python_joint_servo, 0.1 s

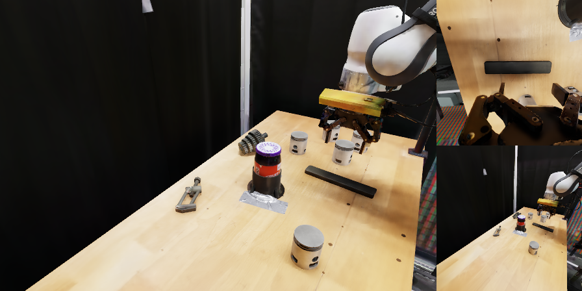R joints -1 12 -10 -133 3 147 81, 518 -100 110, 1 -2 -100, 100 -8 1, 88. Camera 412 612 475, 53 -69 -48, -80 -60 -3
arm.servo_j([-0.009, 0.213, -0.177, -2.317, 0.059, 2.566, 1.415])
arm.gripper.move(0.088)

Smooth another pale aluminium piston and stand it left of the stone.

arm.servo_j([-0.077, 0.283, -0.185, -2.230, 0.111, 2.524, 1.291])
arm.gripper.move(0.087)
